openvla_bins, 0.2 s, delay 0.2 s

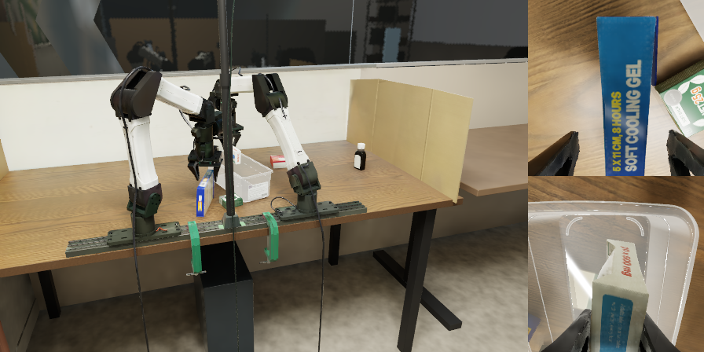R -138 -108 1511, -1 92 38, 84 -19 50, 28. L -194 7 1300, -2 86 51, 100 5 -4, 55. Camera 577, 0 -93 -36

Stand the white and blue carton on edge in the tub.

129 141 132 127 128 127 71 128 131 130 128 127 128 121
